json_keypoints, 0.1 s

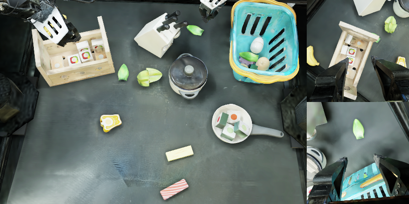R 284 -148 118, 4 10 -99, 80 -60 -3, 53. L 140 235 202, 32 -38 -87, -75 -66 1, 45. Camera -298 15 826, 37 0 -93, 4 -100 2
{"right": {"points": [279.4, -160.2, 237.2, 254.7, -125.6, 119.1, 312.9, -169.7, 116.7]}, "left": {"points": [101.5, 280.0, 306.0, 115.5, 213.3, 202.1, 164.1, 256.1, 201.4]}}

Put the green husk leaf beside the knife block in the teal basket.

{"right": {"points": [290.0, -152.7, 187.8, 260.9, -122.2, 69.5, 330.2, -149.2, 68.9]}, "left": {"points": [101.5, 280.1, 306.0, 115.0, 212.9, 202.1, 164.6, 256.5, 201.3]}}
